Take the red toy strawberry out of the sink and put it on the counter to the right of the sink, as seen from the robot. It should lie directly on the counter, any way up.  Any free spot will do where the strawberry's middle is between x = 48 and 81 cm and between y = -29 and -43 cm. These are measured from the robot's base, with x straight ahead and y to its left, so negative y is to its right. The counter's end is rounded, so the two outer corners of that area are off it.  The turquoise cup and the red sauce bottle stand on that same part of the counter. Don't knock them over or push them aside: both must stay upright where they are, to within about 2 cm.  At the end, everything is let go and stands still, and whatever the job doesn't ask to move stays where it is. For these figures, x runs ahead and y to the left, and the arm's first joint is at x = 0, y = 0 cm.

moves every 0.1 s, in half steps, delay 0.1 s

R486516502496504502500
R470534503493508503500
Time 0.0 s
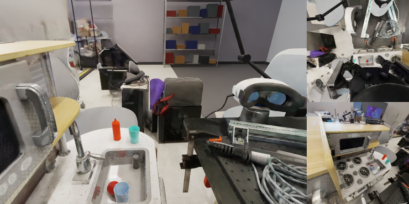C522 R536486354514597519494520402087e644403322

R443566507490510507500
R423594510488514508500
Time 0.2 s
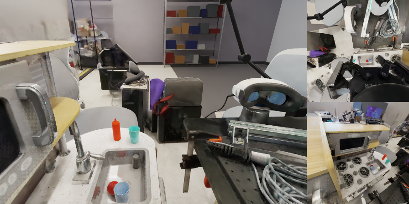C522 R533489354513598518492519402087e642402323

R404620512486516507500
R393636513485516505500
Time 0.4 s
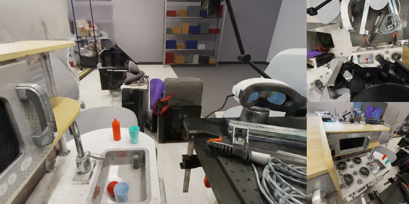C522 R529494354511598516490517402087e637401324

R387644514485516505475
R383646515486516504475
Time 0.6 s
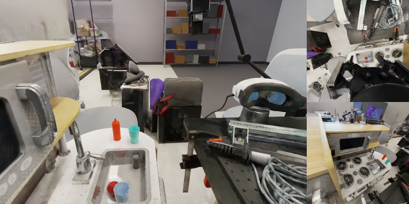C522 R520507355509599511486512402084e625399326

R380646517486516504478
R378644518487516506488
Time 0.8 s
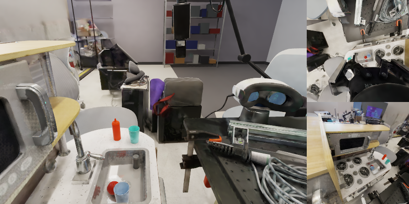C522 R513518355508599507483509402065e613399328

R378648518487516506500
R380650517487516506500
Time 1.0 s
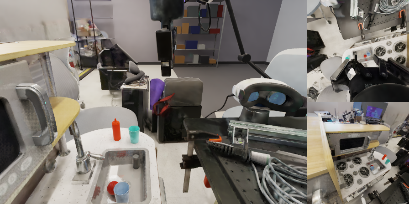C522 R505529356506600504479505402062e600401330

R383654515487516506500
R386656516487514506500
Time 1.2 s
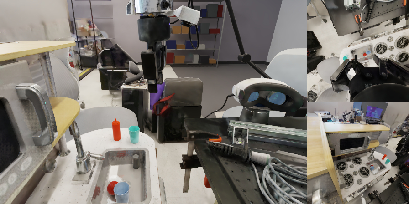C522 R498540356505600501475502403062e588405332

R389660513487512506500
R390662510487510506500
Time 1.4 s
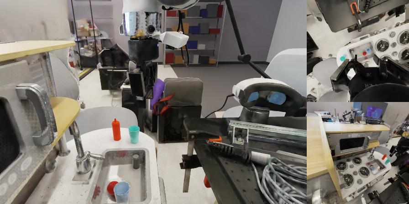C522 R492551357504600498471499404062e577411334

R393664504488510508500
R396668500486512509500
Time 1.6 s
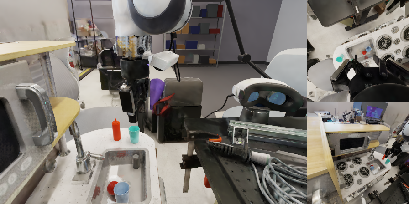C522 R486563357503600495469496405062e567418336

R394670499486512509500
R387674500486512509500
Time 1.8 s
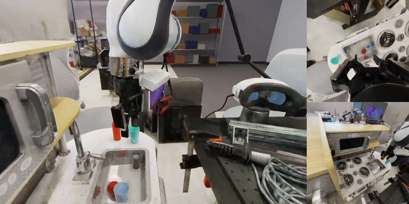C522 R480575356501600492466493406062e558427339

R400662499485512511500
R413650495485512511500
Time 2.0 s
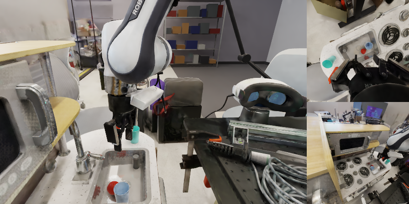C522 R476584356500600490464491407062e553435341

R446622493489508510500
R470594492493504508500
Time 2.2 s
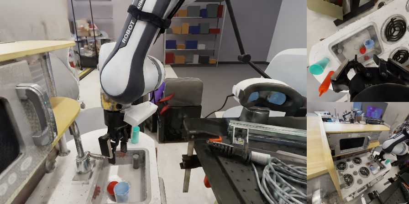C522 R471595355498599488461488409062e547444344

R478554495496502506500
R480524496496502506500
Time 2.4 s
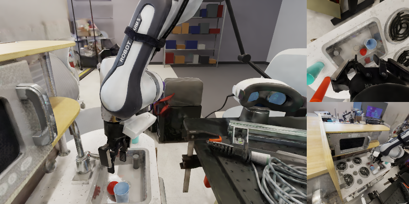C522 R471604354497599486460486409062e544451345

R479504499496502506500
R480494500
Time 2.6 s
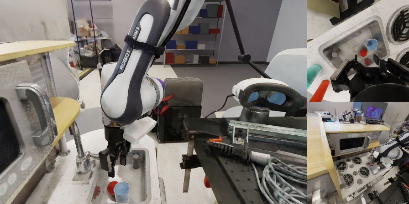C522 R470605354497599486460486409062e544453345

R484494503
R488496503
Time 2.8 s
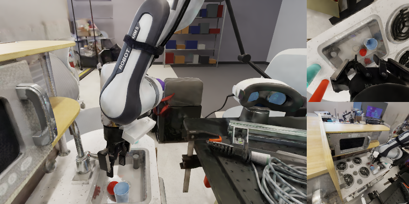C522 R469605354496599486460485410062e544453346

R492498502
R496500500
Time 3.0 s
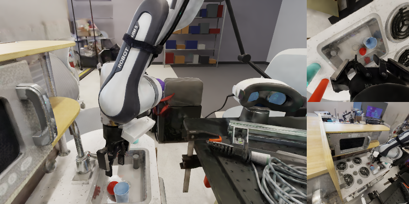C522 R468604354495599485460484410062e544453346

hold
hold
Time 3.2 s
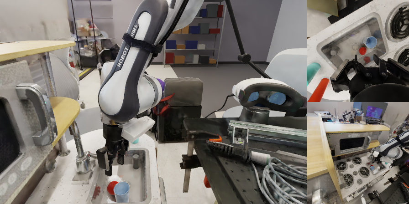C522 R468604354494599485460484410062e544453346

hold
hold
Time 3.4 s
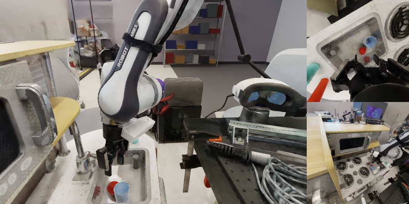C522 R468604354494599485460484410062e544453346

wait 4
R486518502499498498500
R472536502
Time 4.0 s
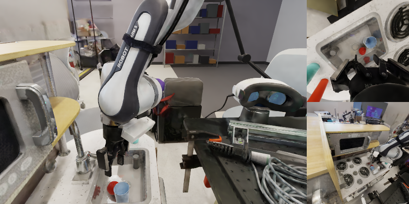C522 R468605354494599485460484410062e544454346

R472562498
R477580493
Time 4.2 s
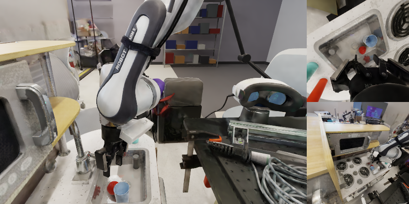C522 R466606354494599485460483410062e543456347

R488586488
R491586486
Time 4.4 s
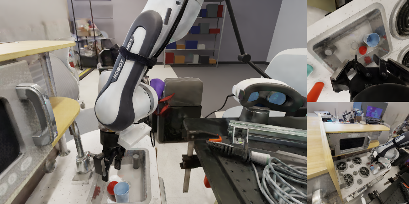C522 R465613354494598484460483410062e542462347

R494568487
R496552491
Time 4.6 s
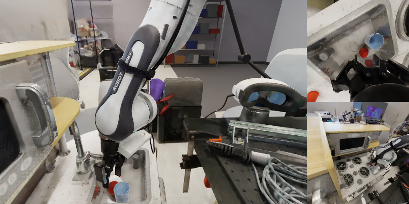C522 R465619353495598483460483410062e540467347

R499532494
R503520496
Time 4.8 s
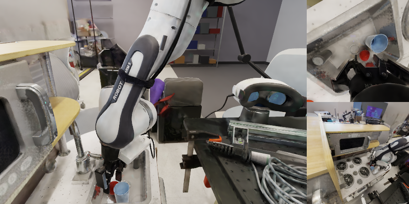C522 R465622352495598483460483410062e540470347

R503508496
hold
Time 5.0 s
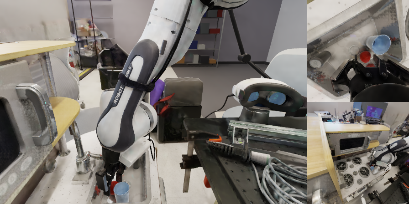C522 R466624352495598483460483410062e540471347

hold
hold
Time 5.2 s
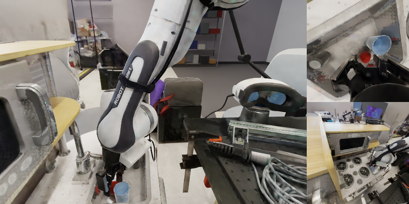C522 R466624352495598483460483410062e540472347

hold
R500498500502496499460
R500498500502496499460
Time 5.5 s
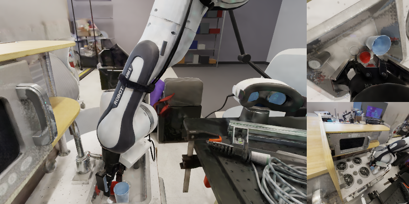C522 R466624351495598483460483410059e540472346

R501498502502498499460
R502500504502498499460
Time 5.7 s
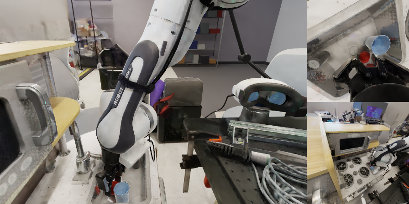C522 R465624351495598483461483410040e540472346

R502500504502500499460
R504500503502500499461
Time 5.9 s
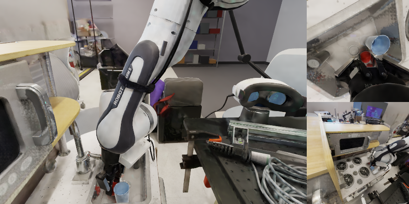C522 R465624351495598484461483409039e540472346

R504500503502500499461
R504500503502502499461
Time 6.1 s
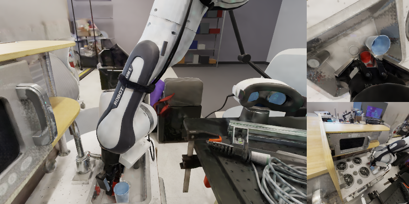C522 R465624351495599484462483409039e540472346

R504500503
hold
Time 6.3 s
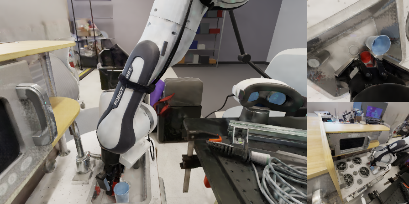C522 R465624351495599484462483409039e540472346

hold
hold
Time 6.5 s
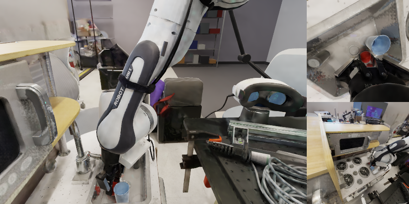C522 R465624351495599484461483409039e540472346

R511482504
R520464506
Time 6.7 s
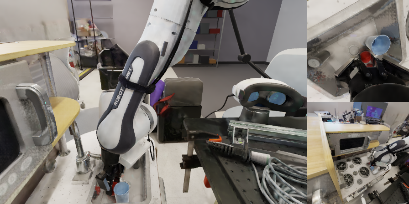C522 R465624352495599484461484409039e540471346

R530432512
R536404516
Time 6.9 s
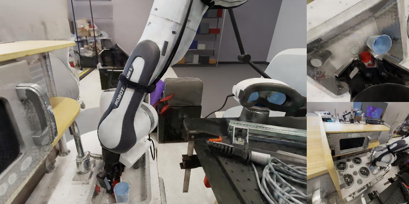C522 R466623353495599485461484409039e540470346

R545380525497494499490
R556366533496490500490
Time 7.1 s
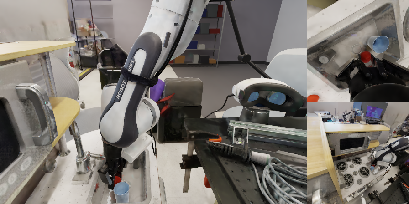C522 R467618354494599486460485409039e541465346

R570370544495482498490
R584378551494476496490
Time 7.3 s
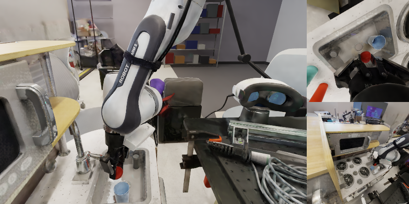C522 R469610358494599487462486409039e543458348

R591394557494472496490
R592408558492470497490
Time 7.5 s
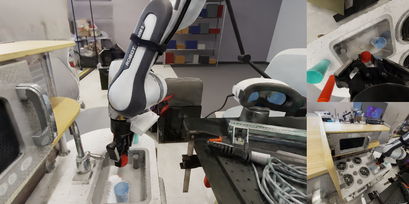C522 R475601366495599488467487407039e548449352

R589428566492470497490
R585444573492470497490
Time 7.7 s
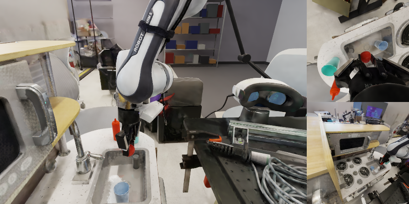C522 R481596372497599487473487405039e552444355

R572468583493470499490
R558486590491470500490
